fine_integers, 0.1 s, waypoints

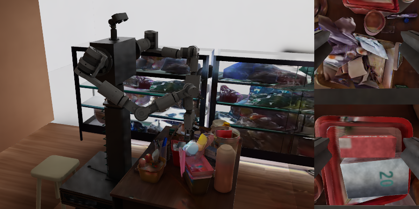R 513 -175 139, 7 1 -100, -3 -100 -1, 74. L 467 -4 305, 3 -31 -95, -100 -8 -1, 73. Camera 849 -1678 947, -32 88 -34, 94 34 0
51273,-17542,13889,-31325,479,-1092,7420,46662,-361,30509,21347,-19764,3503,7283

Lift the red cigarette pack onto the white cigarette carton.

51288,-17613,13388,-31431,798,-998,7420,46604,-457,30532,21286,-19747,3490,7411
